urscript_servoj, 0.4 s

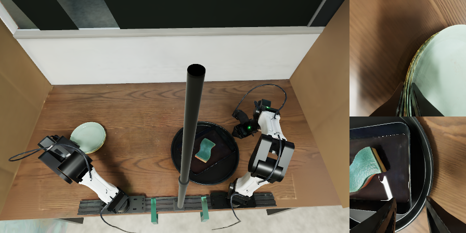R joints -23 92 66 -59 -21 -47, 297 -304 128, 20 31 -93, 47 -86 -18, 34. L joints 53 108 52 -5 21 -6, 288 538 33, 56 16 -82, 70 -62 35, 8. Camera -156 33 998, 54 -3 -84, -4 -100 1
servoj([-0.3933, 1.6116, 1.1506, -1.0269, -0.3710, -0.8280]) # right
rq_move(161) # right
servoj([0.9280, 1.8824, 0.9142, -0.0888, 0.3616, -0.1031]) # left
rq_move(232) # left

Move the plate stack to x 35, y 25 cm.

rq_move(162) # right
servoj([0.9263, 1.8778, 0.9121, -0.0879, 0.3571, -0.1105]) # left
rq_move(166) # left
